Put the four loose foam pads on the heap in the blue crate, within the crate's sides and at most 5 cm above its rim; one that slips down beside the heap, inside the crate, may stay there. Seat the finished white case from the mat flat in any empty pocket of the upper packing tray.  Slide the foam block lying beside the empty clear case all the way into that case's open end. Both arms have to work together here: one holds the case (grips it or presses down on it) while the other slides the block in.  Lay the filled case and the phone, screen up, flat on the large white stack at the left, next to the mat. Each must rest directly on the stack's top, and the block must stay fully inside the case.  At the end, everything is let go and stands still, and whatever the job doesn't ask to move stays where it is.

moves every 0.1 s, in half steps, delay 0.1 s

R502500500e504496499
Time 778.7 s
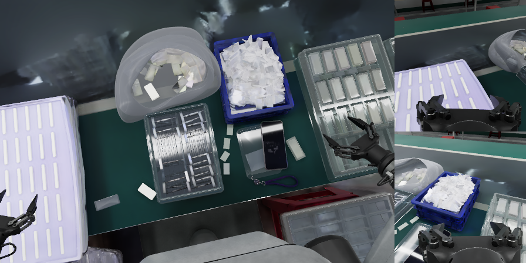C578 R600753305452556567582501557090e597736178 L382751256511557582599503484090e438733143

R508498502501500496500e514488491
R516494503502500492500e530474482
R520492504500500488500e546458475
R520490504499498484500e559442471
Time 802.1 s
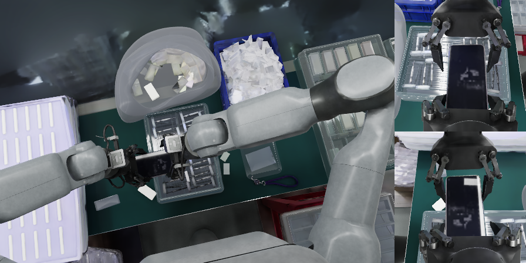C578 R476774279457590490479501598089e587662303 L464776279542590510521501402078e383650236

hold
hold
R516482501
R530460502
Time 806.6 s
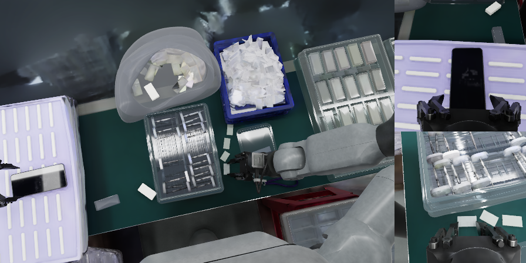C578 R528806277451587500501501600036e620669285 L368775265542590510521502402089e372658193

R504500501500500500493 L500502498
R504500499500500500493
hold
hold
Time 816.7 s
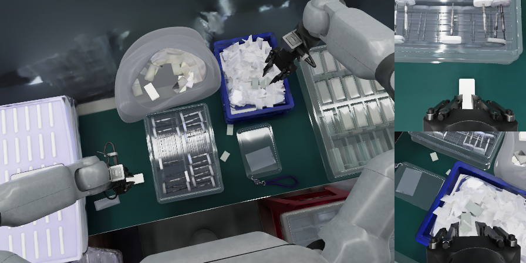C578 R558773344473594477439502579033e607650293 L448805270526597505519500402020e380670235

R463490433500490502500 L488476491500500500514
R453494404500486502500 L472454486e483454466
R442502386500482502500 L439446459500494500505e466444417
R442508386500480502500 L414450433500490498500
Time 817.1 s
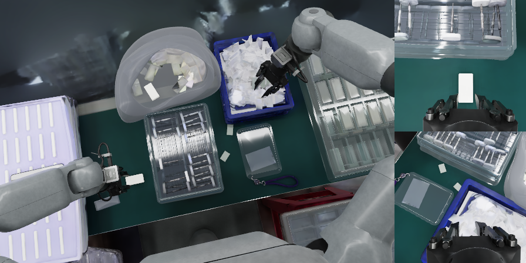C578 R549773328475594476432501574033e609647291 L441798267525597506520501402036e377665224

R444526388498480500500 L405462417500486498507
R447544393498480500500 L410468424500488498505
R452568398498480500500 L434476443500490500505
R457584403496482499500 L456484466502492500500
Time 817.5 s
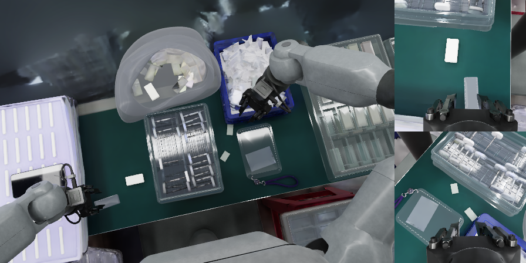C578 R539781309477594474423499564033e607647292 L422792251525597508528500404042e372663195

R463590411496482499500 L483490484
R466588419496482499500 L498496498
R474568437496486499500 L502496502
R481548455498490500500
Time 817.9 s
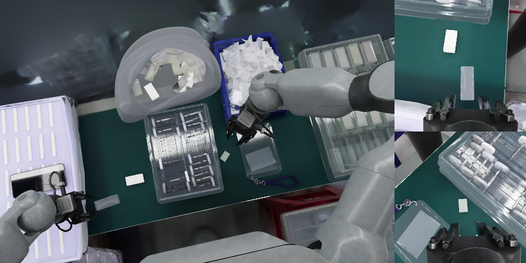C578 R532797295481593470417501556033e600654298 L420790249525596509529501404044e373667182

R490522478
R498508489
hold
hold
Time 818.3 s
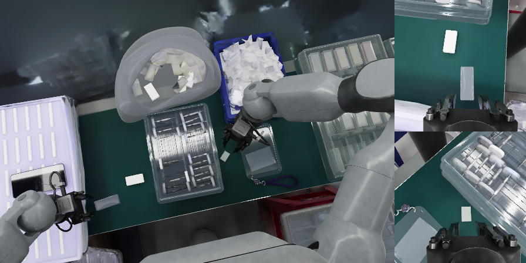C578 R531800292481593470416501554033e596658300 L420790249525596509529501404044e373665189

hold
R497516493 L519508506495498513500
R494530491 L536516512490498529500
R495532487 L551524502485506534500
R496528489498502500500 L557532502486504530500
R497520493 L536542501493504515500e560482682
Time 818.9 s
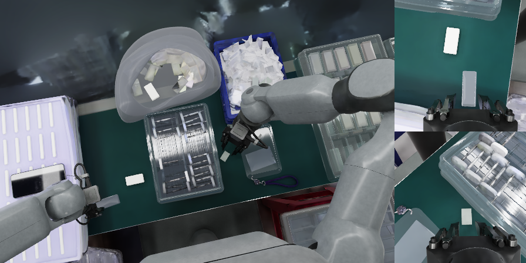C578 R530806290481593469416501554033e595661301 L430795253503600502531501405044e376659221

R498514498 L507546497496506507500e542502601
R498506500 L490546490
R500504500 L496538499
R502504498500500500477 L498520502e515504528
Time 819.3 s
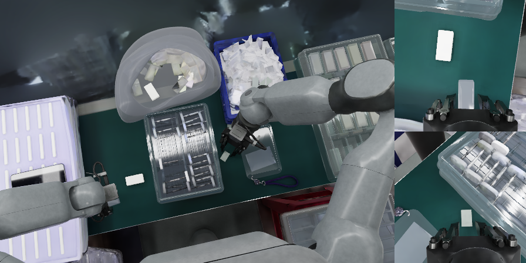C578 R529806290481593469416501554033e594662301 L430803252501600500530500405044e382659238

R502504498500500500477 L500508502e512492521
R502504500500500498483 L496502501
R502502500500500498493 L498502502
R502502500500500500493
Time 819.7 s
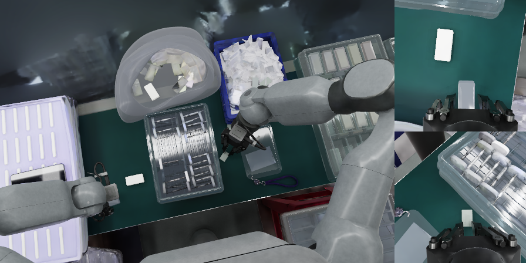C578 R529806290481593469416501554018e594662301 L430803252501600500530499405044e384659240

R502502500500500500493
L500500500500500500475
R504502501 L500500500500500500475
L500500500500500500483
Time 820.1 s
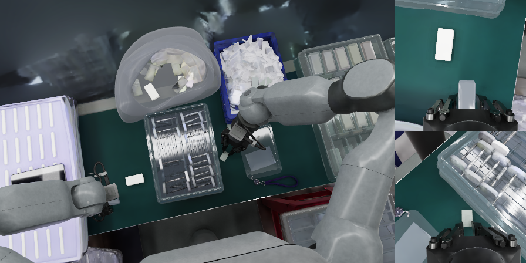C578 R529806290481593469416501554019e594662301 L430804252501600500530500405031e384659240

L500500500500500500489
L500500500500500500489
L500500500500500500489
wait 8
R513488497 L500492502500512500490
R524472495 L499486504500524500490
R526444522 L499486506500544500490
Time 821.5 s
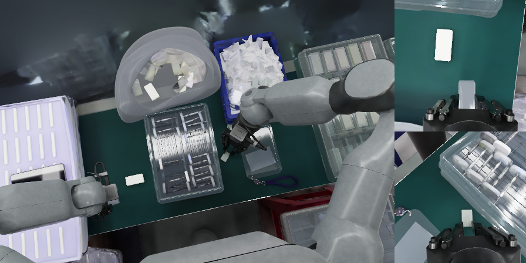C578 R532805289482593469416502554019e596660300 L430802253501600500522500402031e387656244

R522422552 L499490506500558500490e562448574
R520410580 L497494505500564500490e572450578
R524406593 L491494506500566502490
R526406601 L491496502498564502490
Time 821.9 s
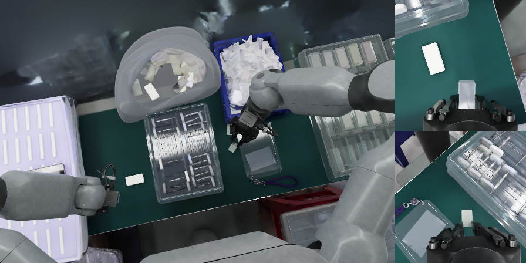C578 R537789300482593468415503553019e601651296 L430801255501600500476501403031e398648256

R525406603 L494496507498564502490
R528420612 L492498507500564502490
R528434618 L492498509500564502490e543486529
R533460625 L492498507500564502490e540488525
